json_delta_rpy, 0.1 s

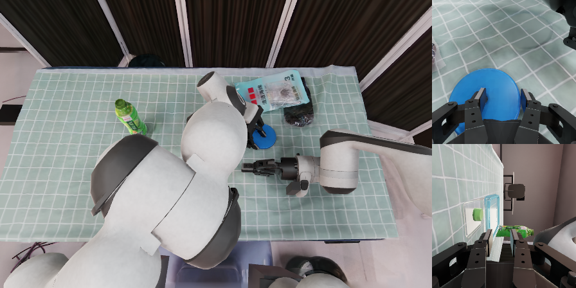R 390 -99 92, -4 99 -11, 0 11 99, 26. L 524 -148 23, -24 -63 -74, -90 43 -8, 48. Camera 170 -2 831, 37 2 -93, 9 -100 2

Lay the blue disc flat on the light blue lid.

{"right": {"grip": 0.31}, "left": {"position": {"x": -0.1, "y": 0.2, "z": 19.1}, "grip": 0.37}}
